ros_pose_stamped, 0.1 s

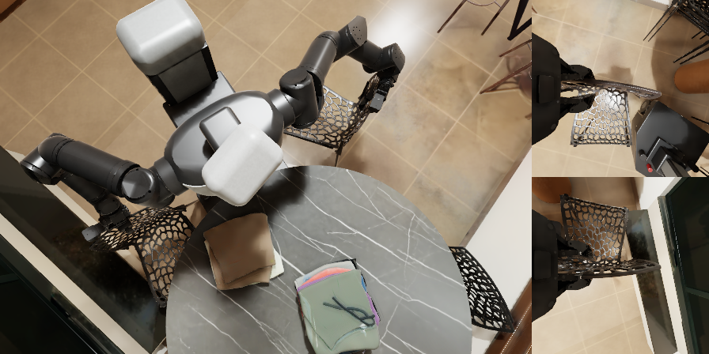R -109 -561 -57, -1 -32 -95, -100 -6 3, 25. L 31 681 -40, 8 -12 -99, -85 -53 0, 24. Camera 240 -35 1203, -15 10 -98, 55 84 0
right_pose: {position: {x: -0.1089, y: -0.5615, z: -0.0566}, orientation: {x: 0.719, y: -0.675, z: 0.109, w: 0.122}}
right_gripper: {position: 0.0246}
left_pose: {position: {x: 0.0308, y: 0.6805, z: -0.0400}, orientation: {x: 0.874, y: -0.482, z: 0.064, w: 0.032}}
left_gripper: {position: 0.0239}

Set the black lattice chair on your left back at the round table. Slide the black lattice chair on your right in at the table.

right_pose: {position: {x: -0.1096, y: -0.5599, z: -0.0565}, orientation: {x: 0.716, y: -0.679, z: 0.108, w: 0.123}}
right_gripper: {position: 0.0000}
left_pose: {position: {x: 0.0308, y: 0.6794, z: -0.0400}, orientation: {x: 0.871, y: -0.485, z: 0.064, w: 0.032}}
left_gripper: {position: 0.0000}
